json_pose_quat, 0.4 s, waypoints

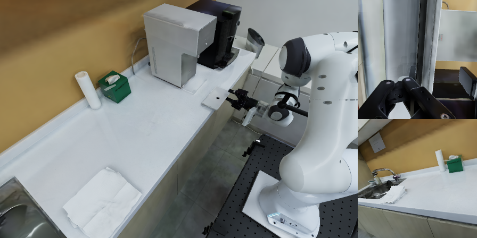R 427 -397 28, 100 2 2, -3 3 100, 60. Camera 219 390 738, 37 -51 -78, -81 -58 0
{"arm": {"position": [0.427, -0.397, 0.028], "rotation": [0.509, 0.480, 0.507, 0.503], "gripper": 0.060}}

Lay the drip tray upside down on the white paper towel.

{"arm": {"position": [0.432, -0.398, 0.013], "rotation": [0.491, 0.493, 0.508, 0.508]}}
